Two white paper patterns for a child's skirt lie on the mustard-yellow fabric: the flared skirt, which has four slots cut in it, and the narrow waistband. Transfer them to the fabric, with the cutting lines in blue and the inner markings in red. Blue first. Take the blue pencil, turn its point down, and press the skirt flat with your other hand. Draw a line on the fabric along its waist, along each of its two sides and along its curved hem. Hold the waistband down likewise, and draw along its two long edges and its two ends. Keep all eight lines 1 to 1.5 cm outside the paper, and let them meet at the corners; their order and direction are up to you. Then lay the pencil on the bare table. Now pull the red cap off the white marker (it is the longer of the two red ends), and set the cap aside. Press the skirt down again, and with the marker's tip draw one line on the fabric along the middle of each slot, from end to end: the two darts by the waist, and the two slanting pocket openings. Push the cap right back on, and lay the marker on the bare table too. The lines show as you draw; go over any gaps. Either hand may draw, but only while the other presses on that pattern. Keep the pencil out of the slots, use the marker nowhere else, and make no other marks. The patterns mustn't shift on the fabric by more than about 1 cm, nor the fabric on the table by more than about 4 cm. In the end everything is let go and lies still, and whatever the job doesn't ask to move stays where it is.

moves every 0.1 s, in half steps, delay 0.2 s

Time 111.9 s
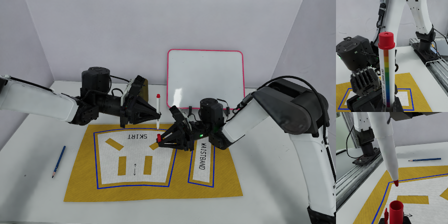C541 R499629361407507464466520592014 L500602364598510484484501401009

L500488500
L500488500
L500488500
L500488500
L500488500
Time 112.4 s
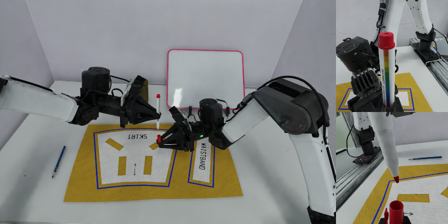C541 R499629361407507464466521592014 L500602364598510484484501401009

L500490500
L499492498
L499494498
L499494498
L499494498
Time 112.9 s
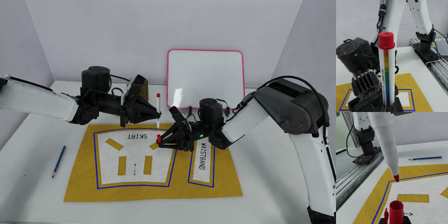C541 R499629361407507464466521592014 L500601364598510484484502401009

hold
hold
hold
hold
hold
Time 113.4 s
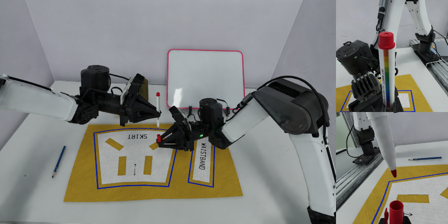C541 R499629361407507464466521592014 L500600364598509484484503401009

R515526499498500494490 L500494500
R529554498495500487490 L500486500496500501492
R535564496492498484490 L500482500
R560564495492504473490 L500478500
R582560496492508465490 L500480500496500501492
R578548491492508467490 L500488500494500502492
R585536488496510459490 L500498500493500505492
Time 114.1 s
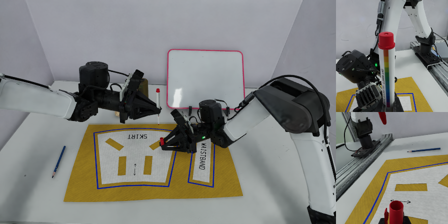C541 R503634363407513465468523592014 L500596364598508484484506402009

R588538485498512452490 L500506500491500505492
R600546483495516440490 L500508500491500505492
R608542487497518437490 L499508498491500505492
R612544485495518434490 L499508498491500505492
R611544483495516434490 L500506500492500503492
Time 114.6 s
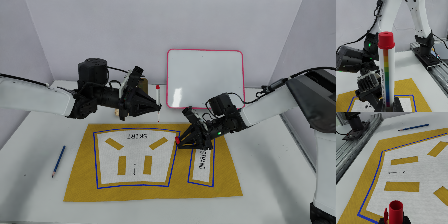C541 R518634365410535475483525595014 L500595364598508484484506402009

R611544483495516432490 L502516518495490504492
R612538485495516434490 L507524538498480505492
R613534489495516434490 L513538553497466510492
R614530491498516435490 L516550567494456513492
R614528491498516435490 L518566572491448516492
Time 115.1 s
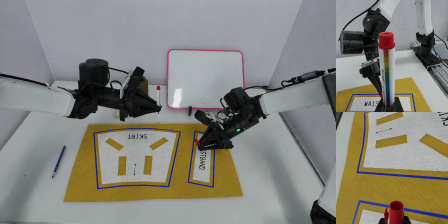C541 R534637365423562484501526596014 L500596365599510487486504401009

R614528491498516435490 L520578574488444519492
R614524491495518434490 L520592578484440521492
R616524492495518434490 L516604579483436523492
R616522492496520436490 L512610581483436523492
R619520493498520435490 L509608578483436523492
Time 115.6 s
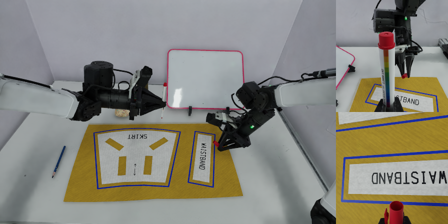C541 R552638366446584494520520596014 L504600375598516512511504401009

R617520494498522435490 L507600574484442521492
R615518495498522437490 L508592569488446519492
R606522500501520442490 L510574562491456516492
R599522505502518446490 L510562556493462511492
R588534502500516458490 L506554547496472508492
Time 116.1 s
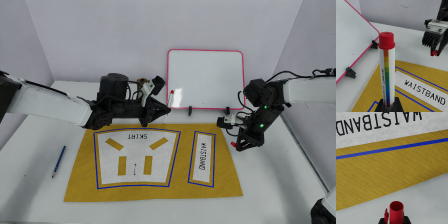C541 R569640368475597501534507594014 L507613384588529538539500408009

R578544498499516467490 L503552539496478506492
R567550491495514474490 L501550532496484506492
R550558480491510480490 L500540523497488503492
R536560476488506483490 L500532517499490503492
R525560476487504488490 L498528513499492503492
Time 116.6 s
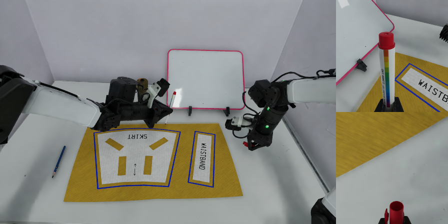C541 R580642371493600507541497591014 L509618389582533547550500413009

R524560472485504488490 L500528513498492501492
R523560470485504488490 L500528513498494501492
R523556468485504488490 L502528512498494501492
R523556468485504488490 L502524510
R522556467483504489490 L503512508
